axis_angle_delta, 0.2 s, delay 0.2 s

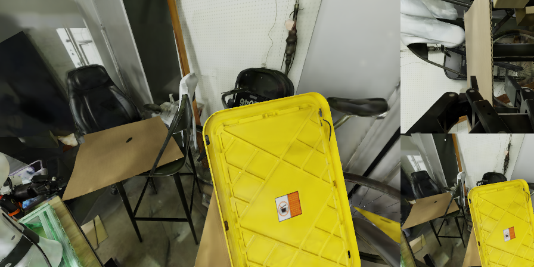R 149 378 -42, 87 -49 -6, -5 2 -100, 39. Camera 200 -497 544, 61 54 -58, 62 -78 -8

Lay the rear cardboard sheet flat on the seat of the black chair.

position: -3.1 2.1 1.9; rotation: -0.84 -0.18 -0.51 2.4; gripper: 8.8
